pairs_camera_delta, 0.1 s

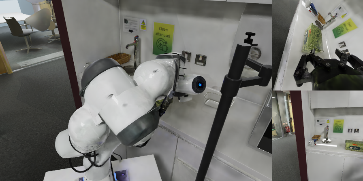R 198 -43 1027, -15 -6 99, 55 -83 4, 88. Camera 717, 0 -85 -52

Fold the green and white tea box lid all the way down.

position x=+0 y=+2 z=-1 rotation rx=-0.6 ry=-0.3 rz=+0.3
